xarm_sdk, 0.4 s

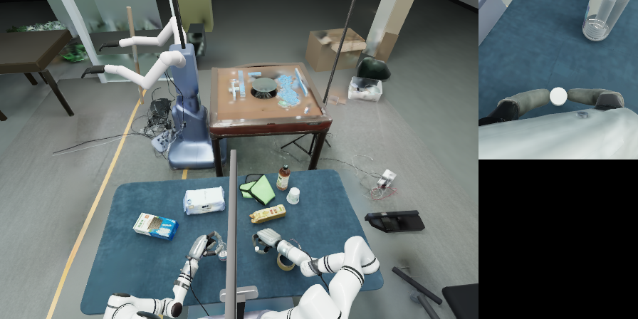R 346 -119 80, -26 59 -76, 91 41 0, 18, tips -2 102 117, -12 123 141, -19 82 91, -37 86 78, -52 84 64. L 354 49 165, 10 -96 -26, 99 11 0, 19, tips -30 95 113, -26 113 152, -7 82 92, 3 93 75, 22 92 73. Camera -80 -18 1246, 66 -4 -75, -9 -100 -2
right.set_servo_cartesian([345.7, -118.8, 79.9, 179.9, -40.4, 114.3])
right.set_gripper_position(149)
right.move_thumb(-2.1, 102.1, 117.3)
right.move_index(-12.0, 123.2, 141.0)
right.move_middle(-18.8, 81.9, 90.7)
right.move_ring(-37.4, 85.9, 78.0)
right.move_little(-51.5, 83.6, 63.8)
left.set_servo_cartesian([354.2, 49.0, 164.7, -179.5, 75.2, 96.7])
left.set_gripper_position(170)
left.move_thumb(-29.7, 94.9, 113.5)
left.move_index(-25.8, 113.2, 151.8)
left.move_middle(-7.3, 82.4, 92.1)
left.move_ring(2.7, 92.9, 75.0)
left.move_little(21.6, 92.5, 72.7)

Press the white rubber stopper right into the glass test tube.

right.set_servo_cartesian([348.5, -57.6, 149.5, 179.4, -39.3, 131.7])
right.set_gripper_position(33)
right.move_thumb(-0.1, 105.9, 107.8)
right.move_index(-11.8, 115.5, 137.4)
left.set_servo_cartesian([354.3, 49.0, 164.7, -179.5, 75.1, 96.7])
left.set_gripper_position(0)
left.move_thumb(-29.7, 94.9, 113.6)
left.move_index(-25.7, 113.0, 151.7)
